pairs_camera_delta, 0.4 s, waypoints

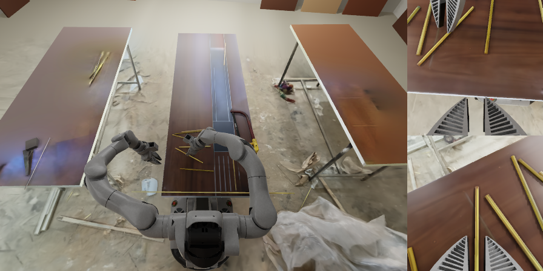R -113 127 1545, -37 35 86, 51 -70 50, 25. L -304 178 1458, 41 50 77, 8 81 -57, 25. Camera 1380, 2 -57 -82

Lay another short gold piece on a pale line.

R: position x=+0 y=+10 z=+17 rotation rx=-0.2 ry=+0.1 rz=+0.0 grip=+2 | L: rotation rx=+0.0 ry=-0.1 rz=+0.0 grip=+1
